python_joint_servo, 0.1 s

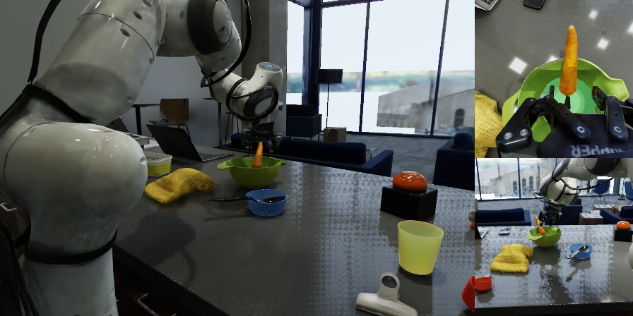R joints 13 36 5 -87 26 149 146, 769 274 116, 35 38 -86, 54 -83 -15, 64. Camera -135 -419 362, 73 64 -23, 66 -75 -2
arm.servo_j([0.233, 0.636, 0.084, -1.519, 0.451, 2.598, 2.543])
arm.gripper.move(0.064)

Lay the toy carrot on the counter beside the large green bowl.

arm.servo_j([0.223, 0.736, 0.125, -1.455, 0.480, 2.680, 2.484])
arm.gripper.move(0.065)
